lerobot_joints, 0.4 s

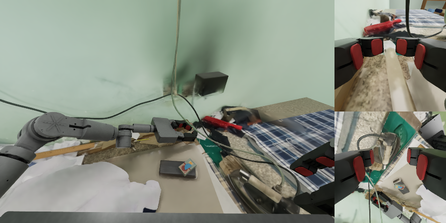R joints 80 37 -23 -107 -32 -109 6, 291 -420 217, 8 12 -99, -79 61 1, 106. L joints -8 93 60 -64 -84 -35 -36, 694 -177 53, 31 -88 -35, -95 -32 -4, 3. Torso joints 513. Base. Camera 131 -1 608, 82 1 -58, 1 -100 0
{"right_j1.pos": 80.4, "right_j2.pos": 37.2, "right_j3.pos": -22.5, "right_j4.pos": -107.0, "right_j5.pos": -31.5, "right_j6.pos": -108.8, "right_j7.pos": 6.5, "right_grip.pos": 100, "left_j1.pos": -7.8, "left_j2.pos": 92.5, "left_j3.pos": 60.4, "left_j4.pos": -64.2, "left_j5.pos": -83.9, "left_j6.pos": -34.6, "left_j7.pos": -35.8, "left_grip.pos": 3, "t1.pos": 512.8, "forward.pos": 0.0, "left.pos": 0.0, "turn_left.pos": 0.0}

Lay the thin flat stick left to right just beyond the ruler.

{"right_j1.pos": 80.4, "right_j2.pos": 37.2, "right_j3.pos": -22.5, "right_j4.pos": -107.0, "right_j5.pos": -31.5, "right_j6.pos": -108.8, "right_j7.pos": 6.5, "right_grip.pos": 100, "left_j1.pos": -8.7, "left_j2.pos": 91.1, "left_j3.pos": 59.7, "left_j4.pos": -66.7, "left_j5.pos": -84.4, "left_j6.pos": -34.3, "left_j7.pos": -34.1, "left_grip.pos": 0, "t1.pos": 512.8, "forward.pos": -0.1, "left.pos": 0.1, "turn_left.pos": 0.0}
